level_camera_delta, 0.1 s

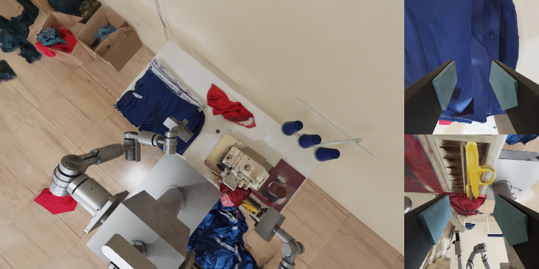R 296 1232 -295, -47 81 35, -59 1 -81, 55. L -108 1213 180, 10 96 26, 77 10 -63, 43. Camera 1308, 0 99 11, 100 0 0

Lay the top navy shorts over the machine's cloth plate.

R495506504500500500494 L500506504500499500501
